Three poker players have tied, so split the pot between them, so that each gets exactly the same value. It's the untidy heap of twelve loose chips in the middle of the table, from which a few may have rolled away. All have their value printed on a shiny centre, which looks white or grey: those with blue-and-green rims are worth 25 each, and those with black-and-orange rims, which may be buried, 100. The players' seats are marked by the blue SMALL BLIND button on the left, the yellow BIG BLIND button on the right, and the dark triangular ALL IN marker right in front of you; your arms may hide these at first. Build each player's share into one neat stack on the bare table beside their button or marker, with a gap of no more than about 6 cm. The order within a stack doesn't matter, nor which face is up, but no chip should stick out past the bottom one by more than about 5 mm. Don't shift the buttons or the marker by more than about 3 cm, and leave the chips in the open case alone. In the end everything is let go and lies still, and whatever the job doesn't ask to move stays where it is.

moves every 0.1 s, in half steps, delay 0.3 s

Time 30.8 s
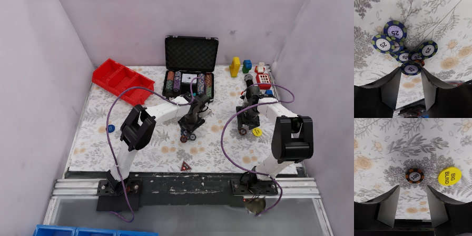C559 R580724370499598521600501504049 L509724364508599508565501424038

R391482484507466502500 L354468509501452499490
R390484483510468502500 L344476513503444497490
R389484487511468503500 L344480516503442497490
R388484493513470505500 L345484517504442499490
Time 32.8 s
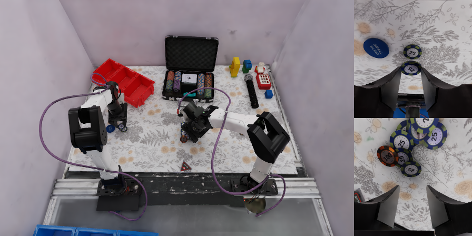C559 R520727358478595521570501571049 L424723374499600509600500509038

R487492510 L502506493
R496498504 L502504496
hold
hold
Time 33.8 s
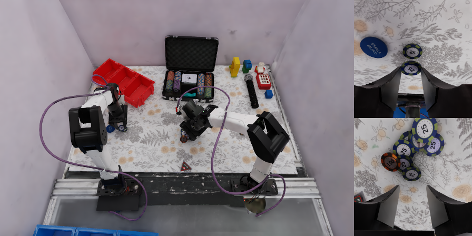C559 R517725360475594523569500572049 L424725373499600507600500509038

R493522501499474496500 L503526511
R492524500499476496500 L503522511
R490522501499482499500 L501516510
R490518501500488500500 L500514508
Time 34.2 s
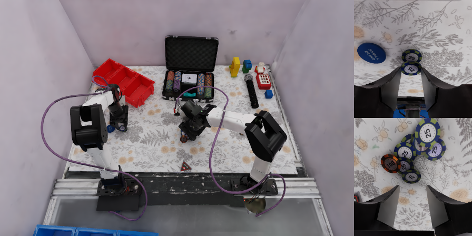C559 R516727361475594522562498578049 L424729374500600506600499509038

R491514503499494501500 L501512507
R493512501 L500510506
R494510500 L501508504
R496508498 L500506503
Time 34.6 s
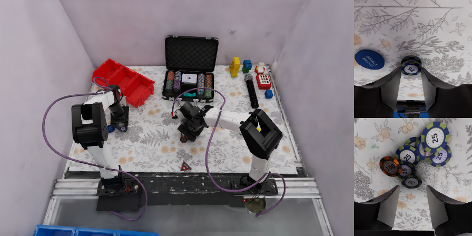C559 R515730362475595520556498583049 L424731375500600507600499509038

R496506498
R497504497
R497504497
R499504496
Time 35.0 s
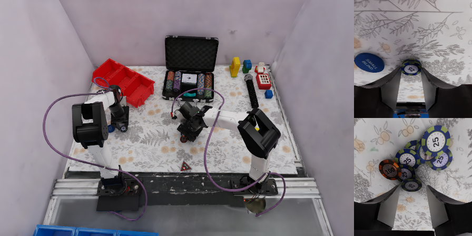C559 R515731362475595520556498583049 L424732376500600507600499509038

R500502497
R500502497
R500502497
hold
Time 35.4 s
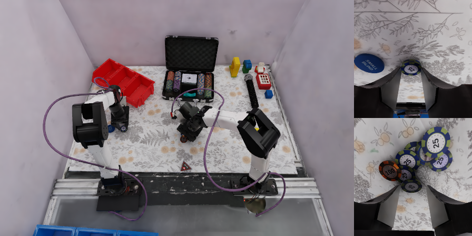C559 R514731362474595519556498583049 L424732376500600507600499508038

hold
hold
hold
R501500499500500500477 L500500500500500500514
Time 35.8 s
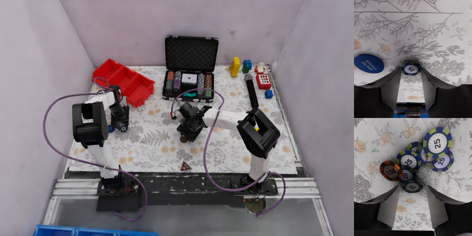C559 R514732362474595519556499583049 L424732376500600507600499508038

R501500499500500500477 L500500500500500500512
R501502499500500500484 L500500500500500500510
R501500499500500500490
R501500499500500500490
R501500499500500500490
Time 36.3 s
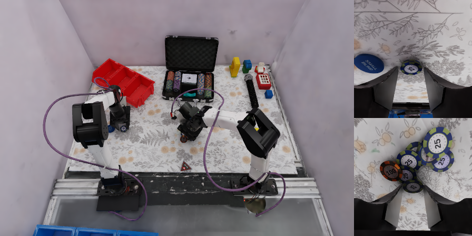C559 R514732362474595519556499583038 L424732376501600507600499508050

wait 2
R501482499 L500480500
R501462499 L500458500
R501442499 L511436500500502500500
R500420500 L521414505503506500500
R511418500501504499490 L552410509507514502500
R526426498501508499490 L581414504510524502500
R561450497497522494490 L622434501510534502500
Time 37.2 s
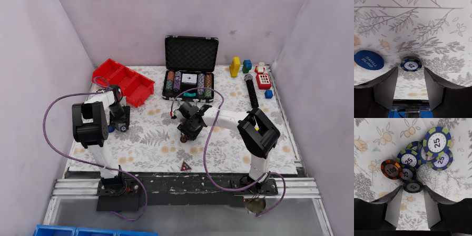C559 R514728362475595518556499583038 L425729375501600505600499508050

R591470497492534491490 L641452501511540500500
R631482505489552488490 L651464503511540500500
R663492503483564485490 L655468507513540499500
R680498498481572482490 L657468514516540499500
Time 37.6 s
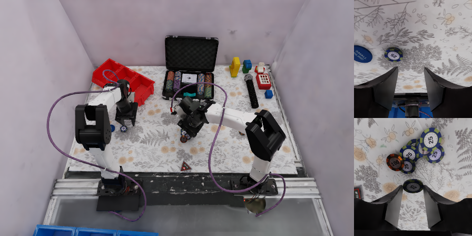C559 R516720363474595520559499581038 L440722376502600507600499490050

R683498495479576484490 L657476514514540498500
R680500492481576485490 L657486511510540499500
R679500488478576485490 L658490510510540499500
R672506486478572488490 L654494511511540497500
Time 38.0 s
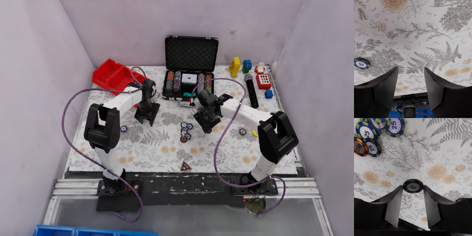C559 R540719367484597520581501558038 L465719376506599511593499464050

R663512483476568489490 L647498507511538497500
R639520478476558492490 L621506506510534499500
R615530473478548494490 L603510510509530497500
R579532472479534495490 L572508509507522499500
